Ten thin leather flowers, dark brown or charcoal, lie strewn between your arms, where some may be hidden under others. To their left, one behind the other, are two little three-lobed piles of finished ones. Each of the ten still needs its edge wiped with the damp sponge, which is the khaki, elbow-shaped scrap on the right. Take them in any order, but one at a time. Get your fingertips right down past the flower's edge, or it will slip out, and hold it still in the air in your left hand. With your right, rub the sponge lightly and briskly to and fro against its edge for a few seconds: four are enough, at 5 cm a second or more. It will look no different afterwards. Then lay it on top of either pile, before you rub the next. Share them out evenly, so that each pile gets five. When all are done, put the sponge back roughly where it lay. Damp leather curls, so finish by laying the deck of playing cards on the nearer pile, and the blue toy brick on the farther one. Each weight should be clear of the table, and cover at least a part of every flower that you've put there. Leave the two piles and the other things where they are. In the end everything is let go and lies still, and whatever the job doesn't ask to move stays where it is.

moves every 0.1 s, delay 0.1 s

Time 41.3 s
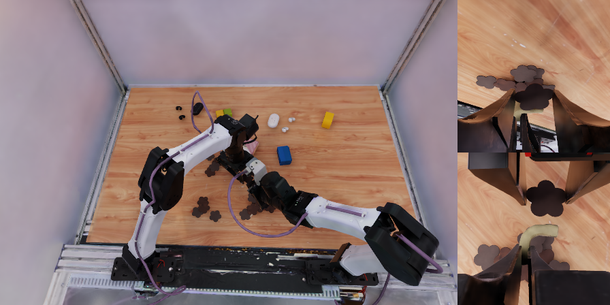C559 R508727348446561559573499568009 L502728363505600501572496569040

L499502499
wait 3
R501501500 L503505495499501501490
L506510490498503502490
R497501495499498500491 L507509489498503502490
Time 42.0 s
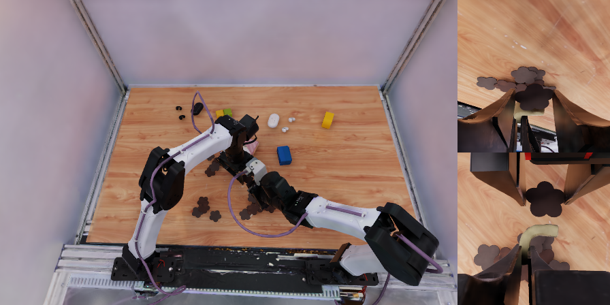C559 R508727348446561559573499568009 L502729362505600500572497569040

R492501490499496500491 L506507490499503502490
R502501500499500500491 L506502491499503501490
R512501511499505500491 L506499493
R510501509499504500491 L505499494
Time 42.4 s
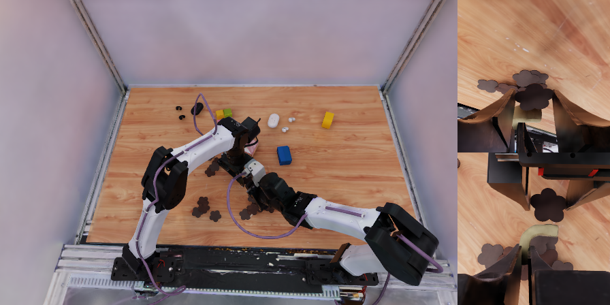C559 R507727347445561558572499569009 L502731361503600498573499569040

R502501501499500500491 L505499495
R491501489500495500491 L504500495
R486501483499493500491 L504500496
R497501495499498500491 L503500498
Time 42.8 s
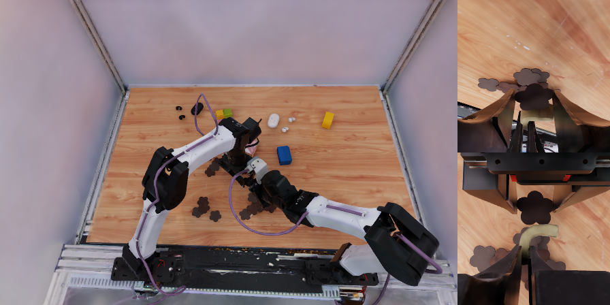C559 R507727348446561558573499568009 L503731360503600498573499568040

R512501511499505500491
R510501509500504500491 L502499501
R502501501500500500491
R491501490500495500491
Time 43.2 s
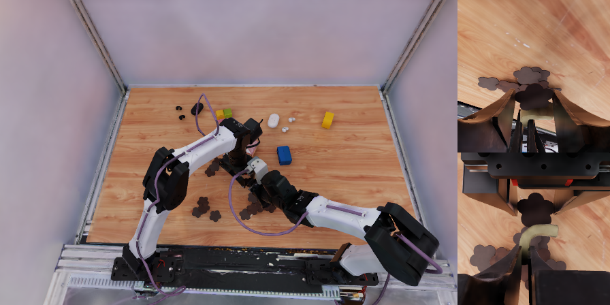C559 R509728349448561560575499566009 L503731360503600498574499568040

R486501484500493500491
R497501496500498501491
R511501510499504501491
R509501509499503501491
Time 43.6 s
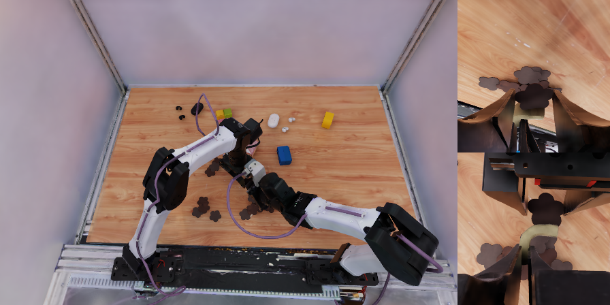C559 R507728347446561558573499569009 L503731360503600498574500567040

R501501501500500501491
R491501489500495500491
R485501483500493500491
R497501495500498501491
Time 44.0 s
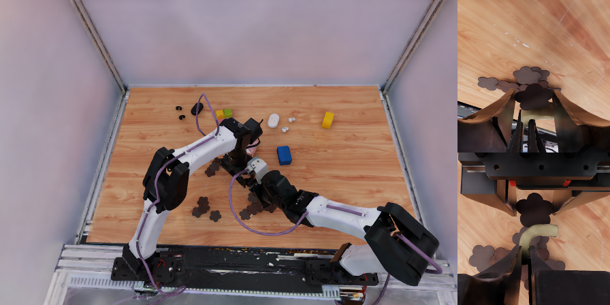C559 R508728348447561559574499568009 L503731360503600498574499567040

R510501510499504501491
R509501509499503501491
R502501501499500501491
R491501490500495500491
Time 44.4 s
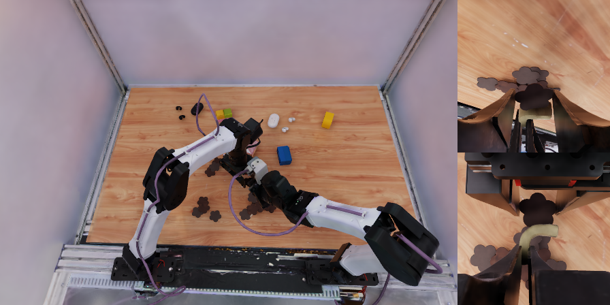C559 R509728349448561560575499566009 L503731360503600498574499567040

R486501484500493500491
R496501495500497500491
R510501510500503501491
R509501508499503501491
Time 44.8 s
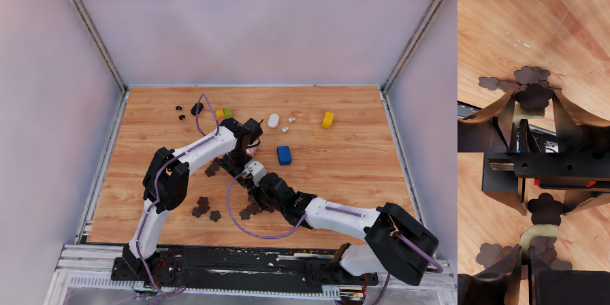C559 R507728347446561558573499568009 L503731360503600498574500567040

R501501501500500501491
R491500490500495500491
R486500484500493500491
R497500496500498501491
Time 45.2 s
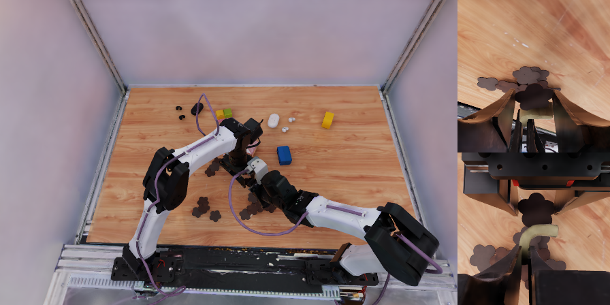C559 R508728348447561559574499567009 L503731360503600498574499567040

R511501511500504501491
R509500509500503501491
R502500501500500501491
R491500489500495501491
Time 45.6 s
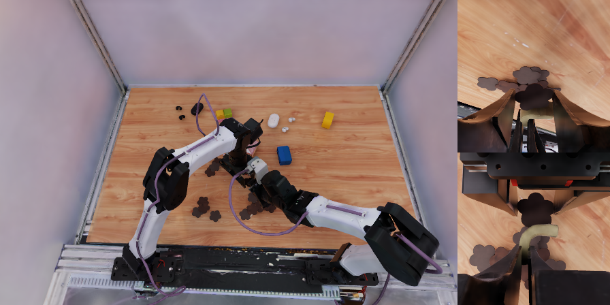C559 R510728349448561560575499566009 L503731360503600498574499567040

R485500484500492500491
R497500496500498500491
R511500510500504500491
R509500509500503501491
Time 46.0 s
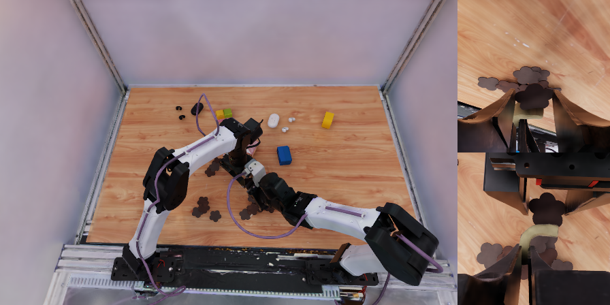C559 R507728347446561558573499569009 L503731360503600498574499567040

R502500501500500501491
R491500490500495501491
R486500484500493501491
R497500496500498500491
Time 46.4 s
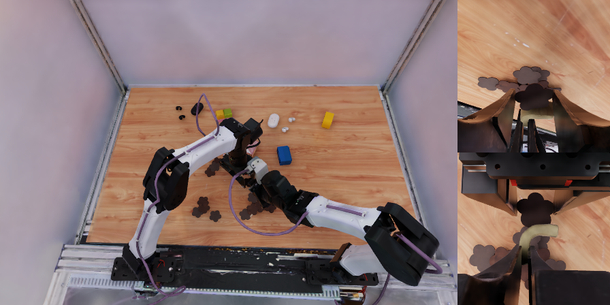C559 R508728348447561558573499568009 L503731360503600498574499567040

R511500510500504500491
R510500509500503500491
R502500501500500501491
R492500490500495501491
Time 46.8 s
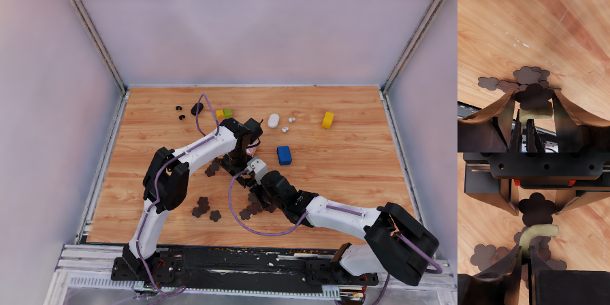C559 R509728349448561559575499566009 L503731360503600498574499567040

R486500485500493501491
R493500492500496500491
R502500501500500500491
R509500508500503500491
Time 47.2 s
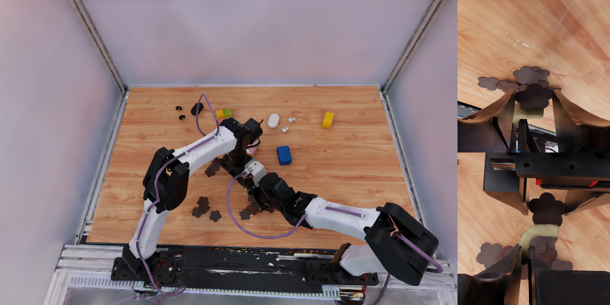C559 R507728347446561558573499569009 L503731360503600498574499567040

R511500511500504501491
R511500511500504501491
R506500505
R499500499500499501491
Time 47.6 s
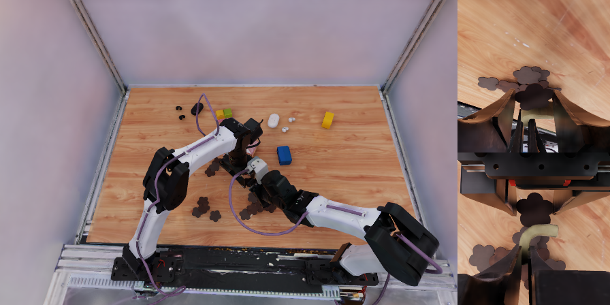C559 R509728349448561560575499566009 L503731360503600498574499567040

R495500494500497500491
R495500494500497500491
R494500493500497501491
R495500494500497501491
R497500496
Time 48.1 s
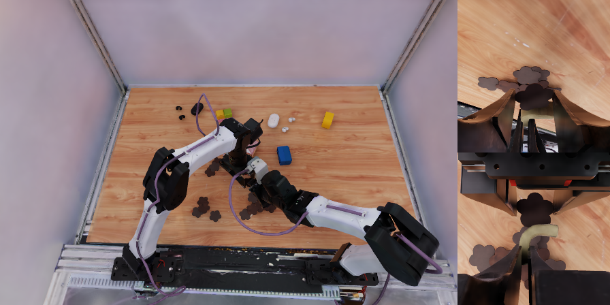C559 R509728349448561559575499567009 L503731360503600498574499567040

R498500497
R498500497
R498500497
R498500497
R498500497
R499500498
R499500498
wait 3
L500500499
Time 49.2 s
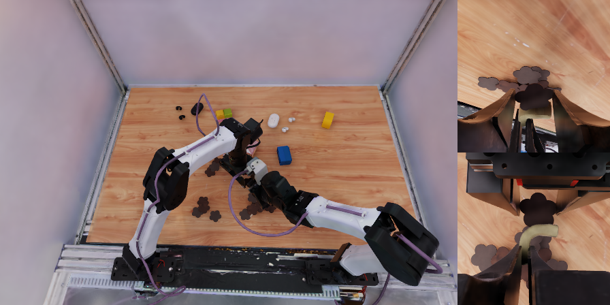C559 R508728348447561559574499567009 L503731360503600498574499567040

R495500494500497500491 L500500499
R491500490500495500491 L501500499
R501499501500500500491
R514499514500506500491 L500500499
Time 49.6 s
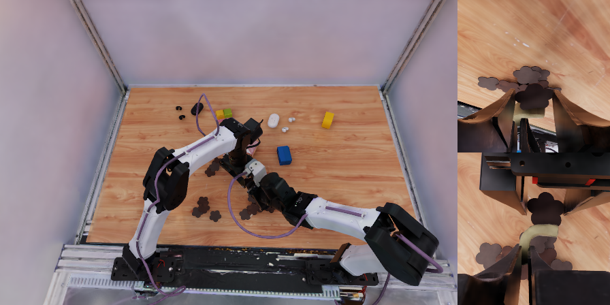C559 R507728346445561557572500569009 L503731360503600498574499567040

R512499513500506499491
R505499505501502499491
R496499496501499499491 L498501498
R493499491501497499491 L498501497
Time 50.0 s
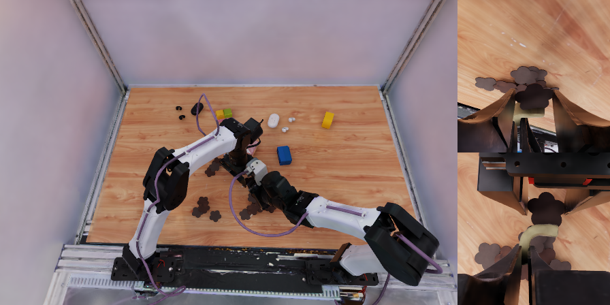C559 R508728347445561557573501569009 L504731360504600499574498567040

R503499502501502499491 L498500498
R516499516501507499491
R514500515501507499491
R506500507501503499491
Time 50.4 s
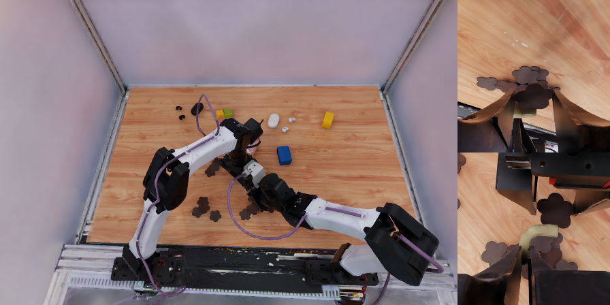C559 R507728346444561556571501570009 L504731360503600498574499567040

R498499497501500499491 L498500498
R493499493501498499491 L498500498
R504499503501502499491
R516499517501508499491
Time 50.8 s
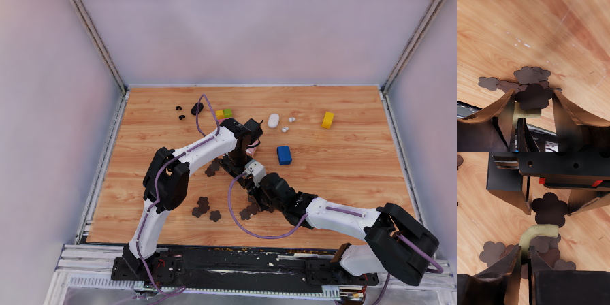C559 R506728345443561555570501571009 L503731359502600497574500568040

R514499515501507499491 L502499502
R507499507501504499491 L502499502
R498499498502500498491
R494499494502498498491
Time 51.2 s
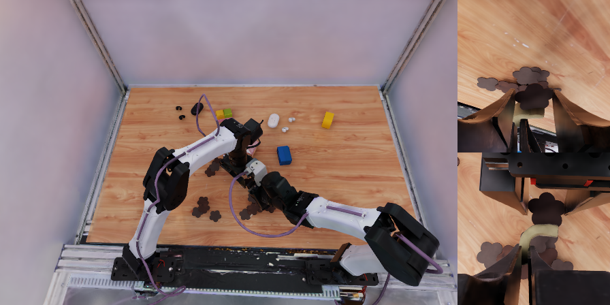C559 R507728347444561556572502569009 L503731360503600498574499568040

R504499504502502498491
R516499517501508499491 L501499501
R514499515501507499491 L502499502
R506499507501503499491 L502499502
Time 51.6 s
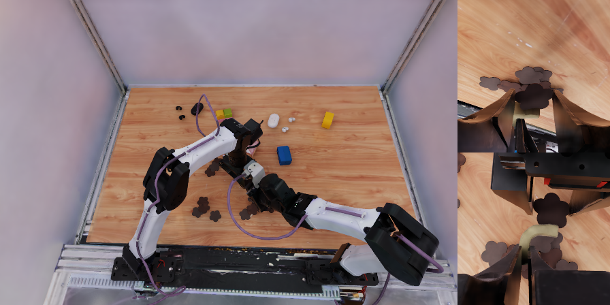C559 R507728347444561556572501570009 L503731360503600498574499568040

R498499498501500499491
R494499493501498499491
R504499504501502499491
R516499516501507499491
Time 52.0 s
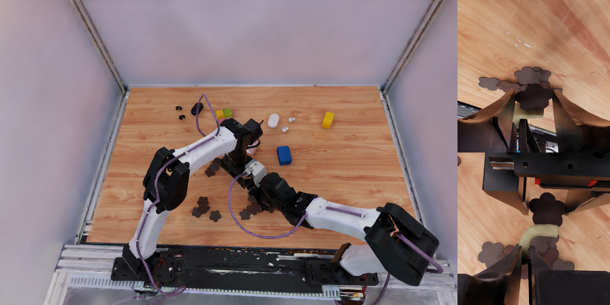C559 R506728346444561556571501570009 L503731360502600497574500568040

R513499514501506499491 L502499502
R506499507501503499491 L502499502
R497499497502499498491
R493499493502498498491
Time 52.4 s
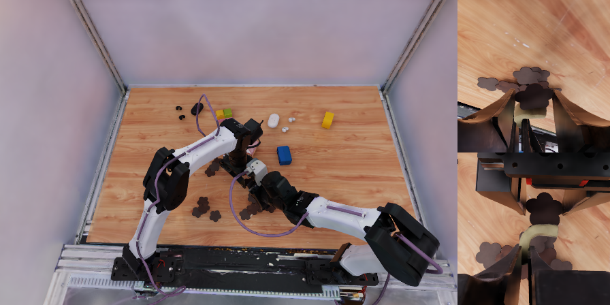C559 R508728347444561557572502569009 L503731360503600498574500567040

R503499503501502499491
R516499516501507499491 L501499502
R513499514501506499491 L502499503
R506499506501503499491 L502499502
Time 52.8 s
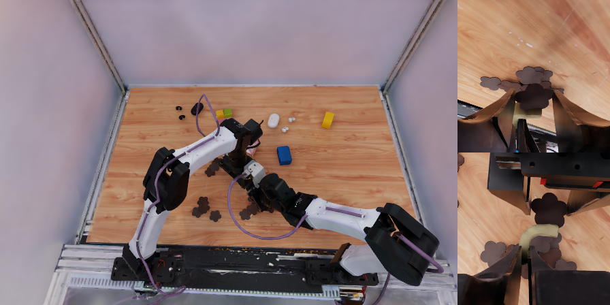C559 R507728347444561557572501569009 L503731360503600498574499568040

R497500497501499499491
R493500492501497499491
R503499503501502499491
R516499517501508499491
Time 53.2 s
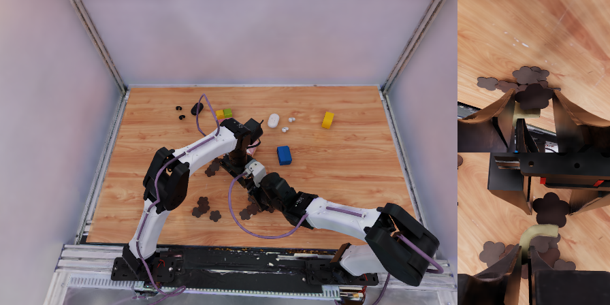C559 R506728346443561556571501571009 L503731360503600498574499567040

R514499515501507499491
R507499507501504499491
R498500497502499498491 L498500499
R494499493502498498491 L498500498
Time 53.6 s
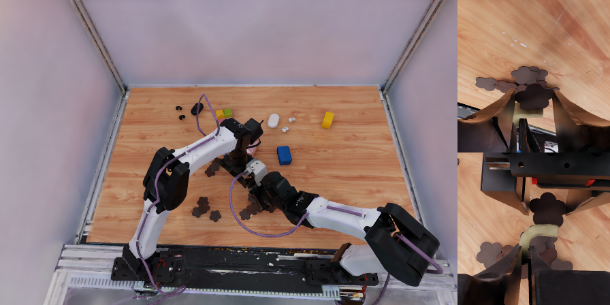C559 R507728347444561556572502569009 L504731360503600499574499567040

R504499504502502498491
R516499517501508499491
R516499517501508499491
R508499508501504499491
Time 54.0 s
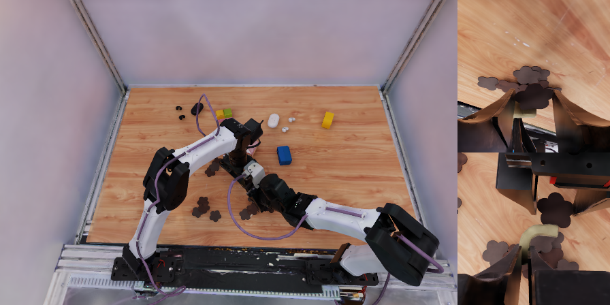C559 R507728347444561557572502569009 L504731360503600498574499568040

R497499497502499499491
R492499492502497499491
R499499499501500499491
R508499509501504499491
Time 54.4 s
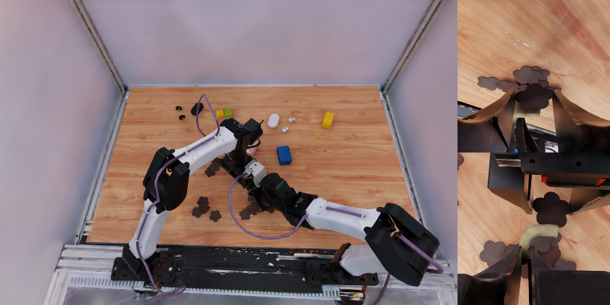C559 R506728345443561555570502571009 L503731360503600498574499568040

R515499517501508498491
R516499518501508498491
R515499516501508498491
R510499511501505498491
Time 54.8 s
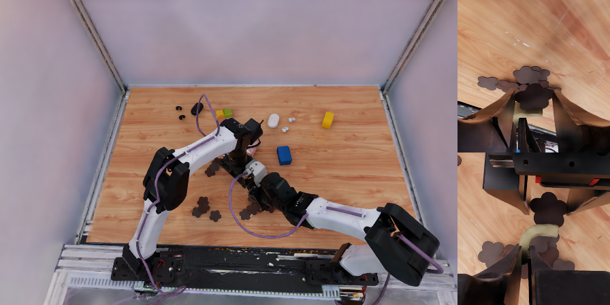C559 R508728347445561557572502569009 L503731360503600498574499567040

R506499506501503498491
R502499503501502498491
R500499501501501499491
R501499502
R501499502
R502499502
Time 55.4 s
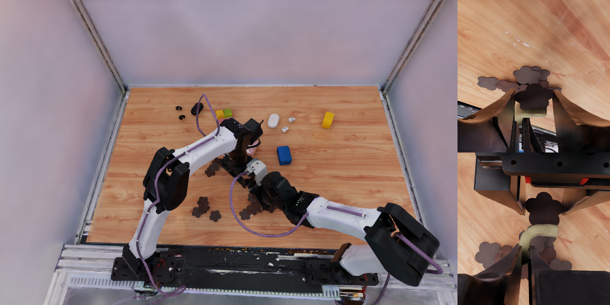C559 R508728347445561557572502569009 L503731360503600498574499567040

R503499503
R503499504
R503499504
R503499504
R502499503
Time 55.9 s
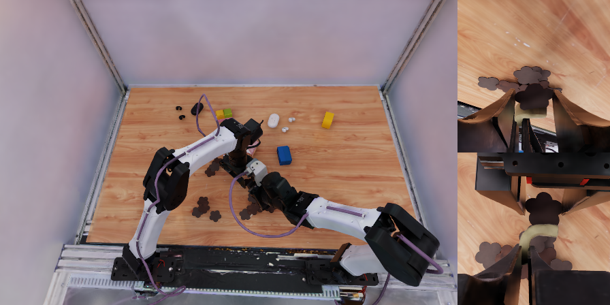C559 R508728347445561558573501568009 L503731360503600498574500567040

R501499502
hold
hold
hold
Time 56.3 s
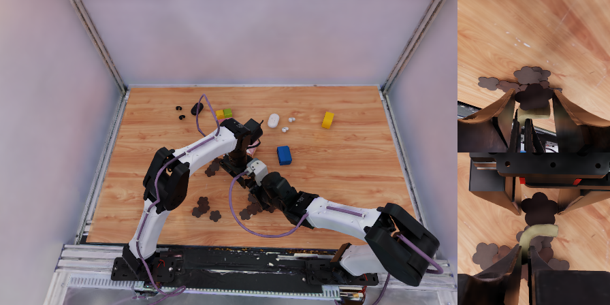C559 R508728348446561559574500568009 L503731360503600498574500567040

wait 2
L501500500
R495499495500497500491
R491499490500495500491 L502500499
R500499500500499500491 L501500500
R511499512500504500491
R508499510500503500491
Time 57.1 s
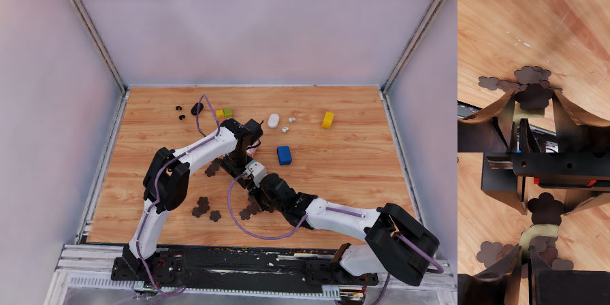C559 R507728346445561557572500569009 L503731359503600498574500567040

R501498502500500500491
R490498491500495500491
R485498486500493500491
R497498498501498500491
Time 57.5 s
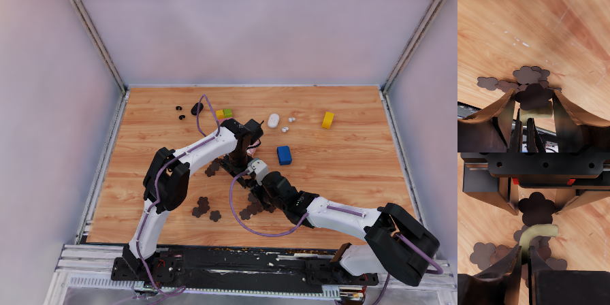C559 R508728347446561558573500568009 L504731360503600498574499567040

R511498513501505500491
R509498512501504500491
R501498504501501500491
R491498493501496500491
